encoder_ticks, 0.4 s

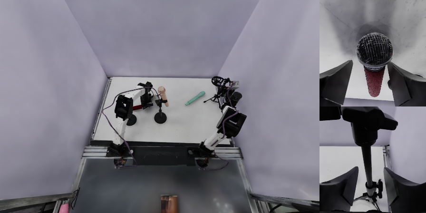R joints -33 102 55 45 -32 -1, 471 -502 208, 100 -1 -2, -1 -100 -2, 51. L joints -24 134 109 -64 2 54, 411 157 30, 1 -3 -100, -97 -22 0, 66. Camera -168 -9 978, 51 2 -86, 1 -100 -1
1670,3211,2674,2557,1685,2039,51,1779,3573,3293,1317,2067,2663,66

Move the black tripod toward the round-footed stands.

1676,3211,2670,2566,1697,2037,0,1778,3572,3267,1327,2068,2651,67
